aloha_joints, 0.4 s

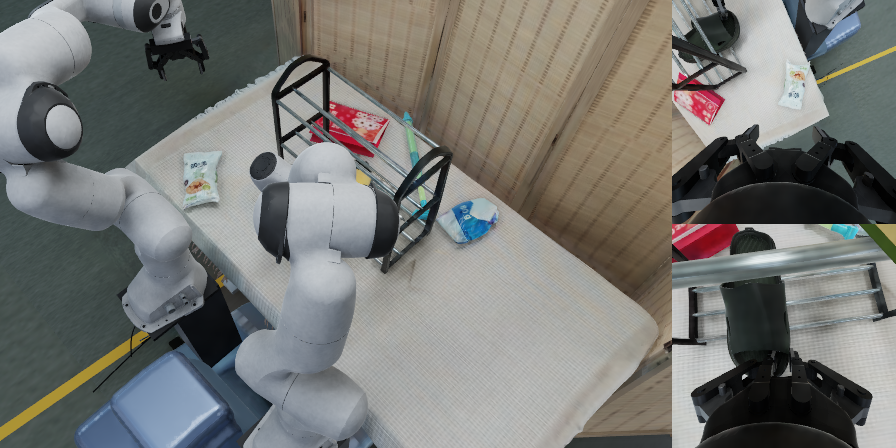R joints 14 19 34 -136 -62 150 64, 362 126 72, 35 -5 -94, -14 -99 1, 18. L joints 3 -30 35 -134 17 108 101, 309 536 344, 0 0 -100, -88 48 0, 85. Camera -145 -490 1299, 37 38 -85, 72 -70 0
[0.044, -0.527, 0.606, -2.347, 0.304, 1.883, 1.767, 1.00, 0.242, 0.323, 0.591, -2.374, -1.088, 2.610, 1.109, 0.21]

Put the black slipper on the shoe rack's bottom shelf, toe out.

[0.044, -0.527, 0.606, -2.347, 0.304, 1.883, 1.767, 1.00, 0.246, 0.363, 0.571, -2.360, -1.120, 2.623, 1.132, 0.00]
